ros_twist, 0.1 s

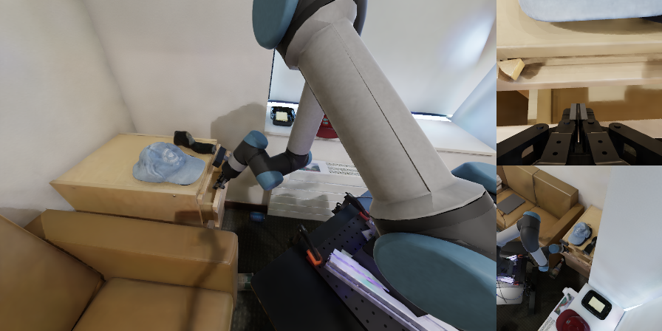R 554 221 -38, 33 42 -84, 78 -63 0, 1. Camera 73 411 500, 62 -45 -64, -55 -83 5

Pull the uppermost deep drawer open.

twist: {linear: {x: 0.009, y: 0.006, z: 0.001}, angular: {x: 0.00, y: -0.01, z: 0.03}}
gripper: {position: 0.000}
